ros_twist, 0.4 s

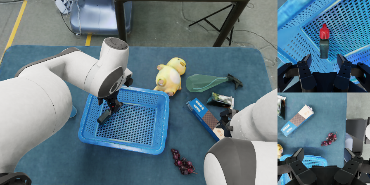R 334 -250 307, 0 1 -100, -100 1 0, 85. L 493 129 108, -27 22 -94, -63 -78 0, 56. Camera 238 -27 858, 40 3 -92, 5 -100 -1

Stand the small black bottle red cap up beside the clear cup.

right_twist: {linear: {x: 0.000, y: 0.000, z: 0.000}, angular: {x: 0.00, y: 0.00, z: 0.00}}
right_gripper: {position: 0.085}
left_twist: {linear: {x: -0.009, y: 0.007, z: -0.090}, angular: {x: -0.01, y: 0.00, z: -0.06}}
left_gripper: {position: 0.056}
